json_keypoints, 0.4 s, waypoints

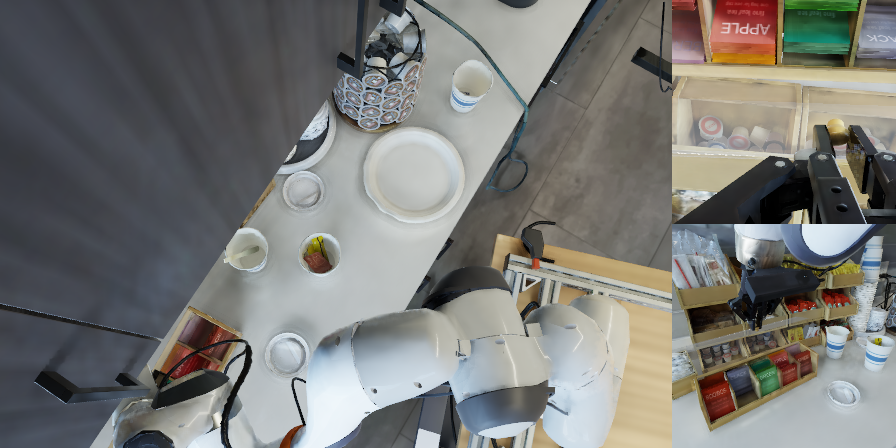R 714 247 224, 35 -9 -93, 19 98 -2, 16. Camera 393 120 1389, 6 -22 -97, -96 -27 0
{"arm": {"points": [671.7, 257.8, 335.4, 710.5, 228.9, 224.1, 717.5, 264.5, 223.2]}}

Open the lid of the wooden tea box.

{"arm": {"points": [677.9, 259.1, 337.2, 715.8, 241.3, 224.3, 719.8, 260.9, 224.3]}}
